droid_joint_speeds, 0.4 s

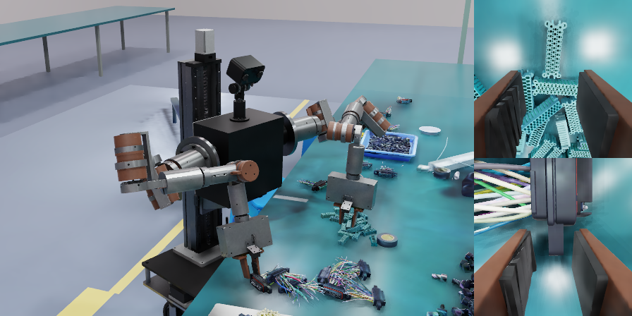R joints 31 39 -17 -118 91 87 91, 505 -394 23, 33 -8 -94, -24 -97 0, 23. L joints -31 104 28 -45 -139 87 8, 564 -18 69, -3 -3 -100, -95 -32 4, 31. Torso joints 194. Base. Camera 1442 -1399 861, -66 67 -34, 71 70 0

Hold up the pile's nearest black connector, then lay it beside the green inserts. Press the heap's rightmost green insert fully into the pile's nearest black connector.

[0.00, 0.00, 0.00, 0.00, 0.00, 0.00, 0.00, 0.68, 0.04, 0.15, 0.09, 0.06, 0.02, -0.09, 0.19, 0.57, 0.000, 0.000, 0.000, 0.000]
